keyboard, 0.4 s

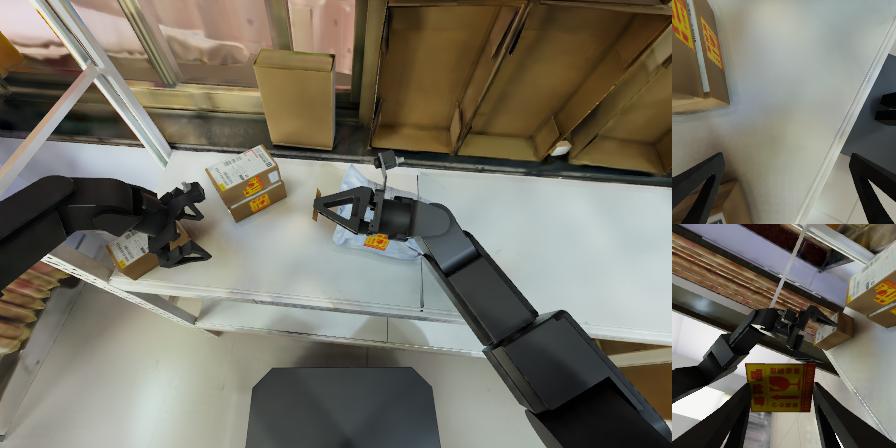R -20 403 263, -98 -1 18, 7 91 42, 47. L -273 538 281, 46 88 13, 38 -6 -92, 99. Base. Camera 651, 0 87 50, 100 0 0

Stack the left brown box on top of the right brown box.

R> x3 L> a73 r12 w28 k8 q10 j16
